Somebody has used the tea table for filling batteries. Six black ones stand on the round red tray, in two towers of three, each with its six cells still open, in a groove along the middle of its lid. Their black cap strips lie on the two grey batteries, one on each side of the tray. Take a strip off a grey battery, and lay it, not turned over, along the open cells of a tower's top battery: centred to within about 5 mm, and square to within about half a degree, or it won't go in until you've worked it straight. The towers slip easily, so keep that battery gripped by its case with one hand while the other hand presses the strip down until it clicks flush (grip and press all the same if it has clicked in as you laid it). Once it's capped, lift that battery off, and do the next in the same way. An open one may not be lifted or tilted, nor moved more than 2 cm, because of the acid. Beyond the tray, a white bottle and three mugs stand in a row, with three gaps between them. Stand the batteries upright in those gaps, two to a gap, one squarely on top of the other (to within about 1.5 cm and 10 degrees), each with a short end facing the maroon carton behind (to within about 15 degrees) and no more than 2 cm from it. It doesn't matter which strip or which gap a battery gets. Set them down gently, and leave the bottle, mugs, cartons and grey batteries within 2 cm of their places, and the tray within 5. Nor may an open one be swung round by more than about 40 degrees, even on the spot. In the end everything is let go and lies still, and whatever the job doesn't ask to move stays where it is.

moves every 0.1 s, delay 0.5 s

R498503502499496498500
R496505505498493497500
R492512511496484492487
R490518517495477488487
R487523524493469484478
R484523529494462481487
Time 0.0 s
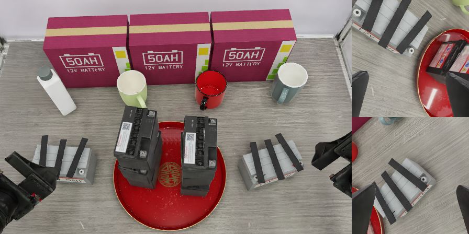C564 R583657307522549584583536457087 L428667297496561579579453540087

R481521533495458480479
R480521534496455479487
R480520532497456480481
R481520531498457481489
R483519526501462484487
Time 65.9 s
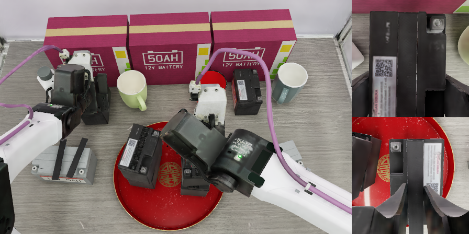C564 R511666316493574567600505505016 L440699365498567574600499503071

R500508502498502498490 L501497524507500499490
R499512502497502497490 L500501521505500500490
R500514502497502496490 L500501520505500500490
R501514501497502496490 L500502518503500500490
R501513501497502496490 L499502515502500500490
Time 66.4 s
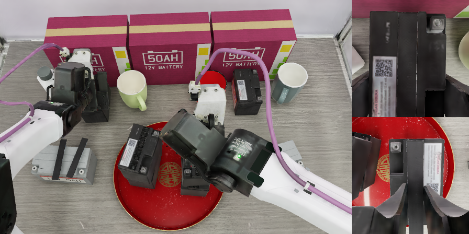C564 R511666316493574566600505505016 L440698367499566575600499503071

R500510500498501498490 L499506512500500500490
R500509500 L498511507498500501490
R500505499 L497514504496500501490
R499504499 L497516502495500501490
R499504499 L497516501495500501490
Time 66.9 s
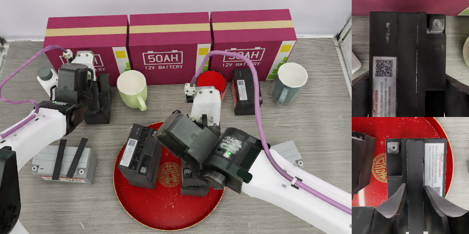C564 R511670317497576565600501504016 L441702368498568573600500503070

R499504499 L497516500495500501490
R499504500499501500517 L497516500495500501514
R499503499499501500517 L497516500495500501513
R499503499499501500516 L497516499495500501512
R500503499 L494544477484501503500
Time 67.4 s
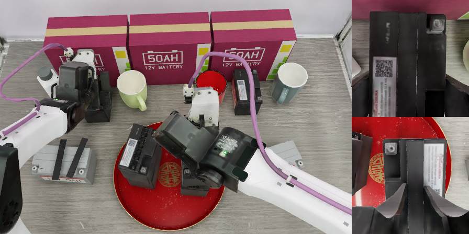C564 R511671317498577564600499504016 L441702369498568573600500503070

R500503499 L491570460474501505500
R500503499 L492573458473501505500
R500503499 L494569460474501504500
R501493499501500502500 L496554465477501503500
R501484499503500504500 L497532474484501502500
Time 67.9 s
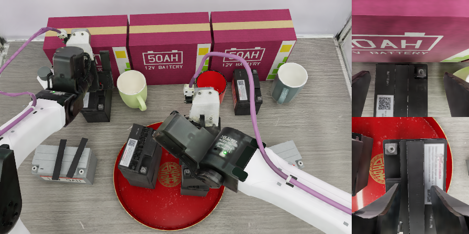C564 R511671317498577564600500503031 L442688380499551586600496503082

R501484498502499504540 L498515482489501502500
R500485496502499504540 L498508486493501501500
R501485495502498503540 L498506489494500501500
R501486494503498503517 L499503493496500500500
R503486493503498503512 L499492494
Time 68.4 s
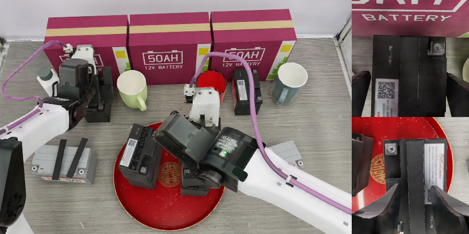C564 R511671317498577564600500503031 L440704373497565576600500504082

R504486493503498502500 L500481495
R502484493504498503500 L500462495
R501482493504498503500 L501444496504500499500
R502490494502498501500 L503428498506500499500
R502498495501499499500 L505421499507500499500
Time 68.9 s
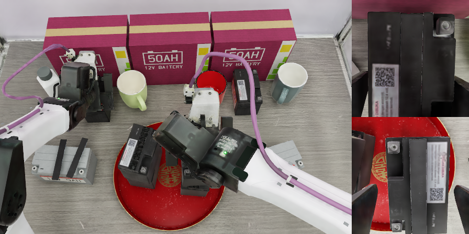C564 R511672316497578563600501504085 L440707369497571570600501503082

R503509495500499496500 L515427492505503500494
R502518495499499493500 L525438482501507501494
R501519495504499494500 L541452471498512502486
R500515497510500496500 L555459464496516502490
R501505498520500500500 L560463461496519502483
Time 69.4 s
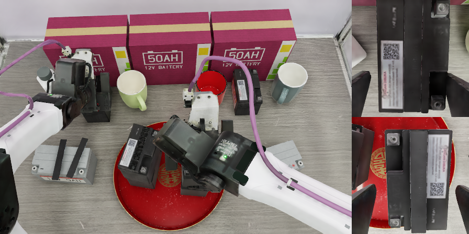C564 R511673315497578562600500505085 L439694365498572569600501502083

R499493502528501504500 L560463460496519502490
R498483506534502507500 L559462461497519502484
R495474509537503510500 L559461460497519501490
R496473511538504511500 L560462459497520501483
R496475510538504511500 L559464459497520501489
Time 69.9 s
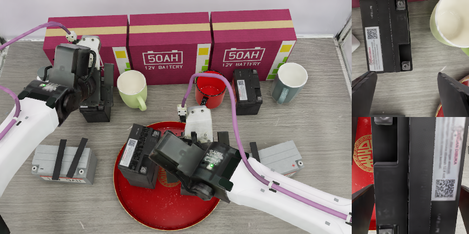C564 R512686310503580560599490509085 L453679355507575566599502488066

R497474509537504511500 L559468458496520501484
R496472509536504511500 L560474458495520502490
R496469509534505511500 L561482458493520503484
R496468508531505511500 L562488457492520504489
R496468507528505511500 L560493457492519503484
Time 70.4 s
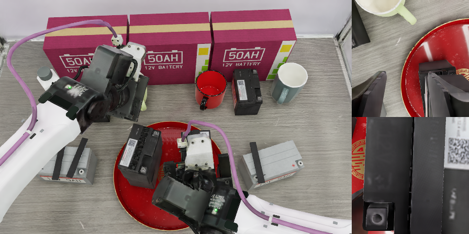C564 R513691306498556583599489510085 L478667340522579557592503461039

R497470505524505510500 L558495456492518503491
R498473504521505508500 L547503463494515502491
R499476503519505507500 L538510471495511501500
R500477502517505506500 L522516482497506500500
R501478501515505507500 L514517490498503499500
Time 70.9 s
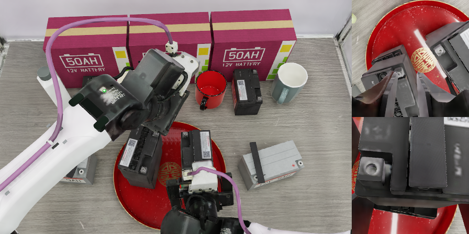C564 R512691306493531595599493509085 L500660327532583546580502440019

R500477501511505507500 L510514496
R500477501508504507500 L510507498
R501478501506504506500 L513497500502501496500
R502483500504504505500 L513496500502501496500
R503487500503503503500 L511496499502501496500
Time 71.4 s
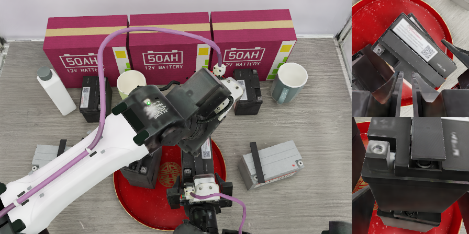C564 R512690307493512599599493508085 L511665316534588534570501429011

R503490499502503502500 L511496500502500496500
R502491499502502502468 L509496501501500497500
R502493499501502501468 L507497499
R501494500501501501476 L505498499
R500495500501500502483 L504498499
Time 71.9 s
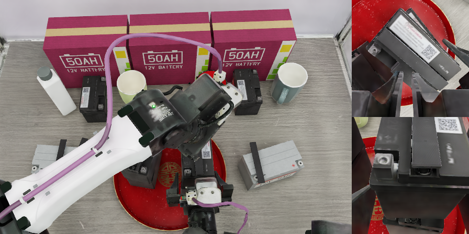C564 R511686307494507600600498506085 L511666316534588534570501429011

R500495500501500502483 L503498500
R500495500501500502483 L502499501
R500501500 L502499502
R499507501 L501499501
R499507501
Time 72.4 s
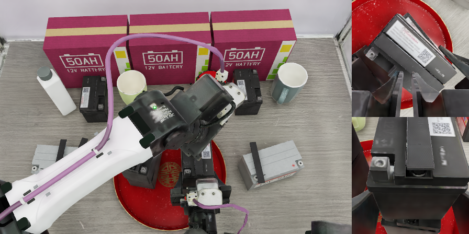C564 R512686307495506600600498505071 L513666316535587535570500429011

R499506501
R499506501
R499506501
R499506501
R499506501
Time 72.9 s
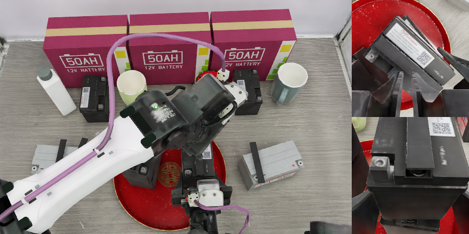C564 R512686307495505600600498505071 L514665316536586535570500429011

R499506501
R499506501
R499506501
R499506500
R499506500
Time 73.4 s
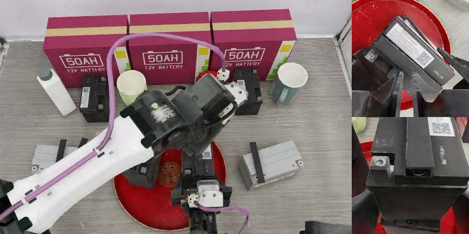C564 R512686307496504600600499504071 L514665316536586535570500429011

R499506500
R499505500
R499505499
R499505499
R499505499
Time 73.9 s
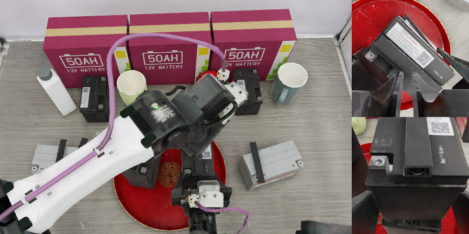C564 R512686307496504600600500504071 L514665316536586535570500429011

R499505500
R499505499
R499505499
R499505499 L501505499
R499505500 L502510499499501502500
R499505500 L502514499498501503500
R499505500 L502518499498501504500
R499505499 L502520499497501504500
R499505499 L502521499497501504500
R499505499 L501517498498500504500
R499505499 L500514498498500503500
R499505499 L498516497497500504500
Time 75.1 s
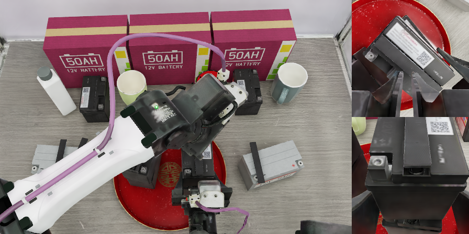C564 R512686307497504600600501503071 L514666316535587535570500429011

R499505499 L496519496497501506500
R499505500 L496519496497501506500
R499505500 L496518496497501505500
R499505500 L496517495497501505500
R499505499 L495516495497502505500
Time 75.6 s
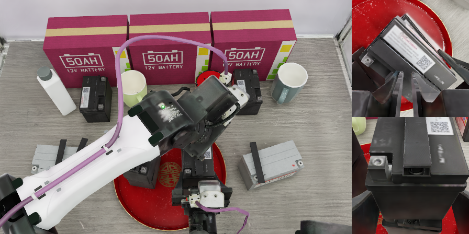C564 R512686307497504600600501503071 L514669316534588533570500429011

R500509499498498495490 L491525492495502508500
R502514498497498492490 L486533489492502512500
R505523497496497486490 L471557479485502522500
R508532496494495480490 L457576470478502532500
R512539495493494476490 L442589459472502540500
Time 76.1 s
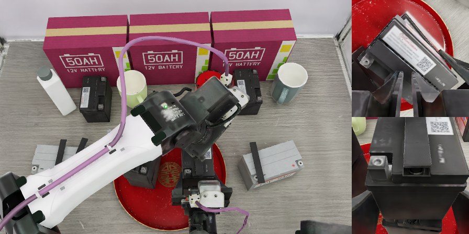C564 R512686307497504600600501503071 L514670316533589532570500429011

R500500500500500500490 L500500500500500500500
R500500500 L500500500500500500500
L505496503
R501502500 L503498502
R500502500 L502499502
R500502500 L499504500
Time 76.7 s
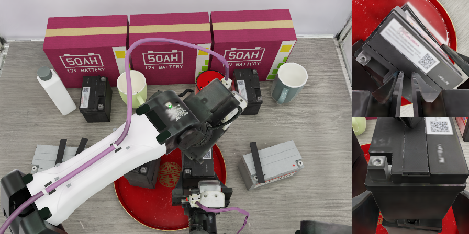C564 R512686307497504600600501503071 L512673315528592529570501429011

R500502500 L498506499
R500502500 L499506499
R500502500 L499505499
R501502500 L499505500
R500502500 L499503500
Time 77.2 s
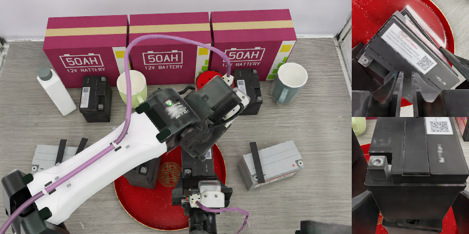C564 R512686307497504600600501503071 L514671316530591530570501429011

R500502500 L500501500
R500502500
R500502500
R500502500 L504489503503500496500
R500502500 L508478506506500492500
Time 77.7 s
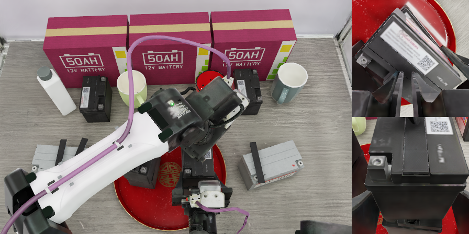C564 R512686307497504600600501503071 L513673316528592529570501429011

R500499500 L512467509508500489500
R500495500 L514458511511500485500
R501495500500500498516 L513459510510500486500
R501496500500500498516 L509465508509500488500
R500496500500500498515 L497471506508498490500
R501494500 L488475505508497492500
R501494500500500497500 L466478504508493492500
R501494500500500497500 L448482504508490493500
R500491503496499497500 L429486508509486494507
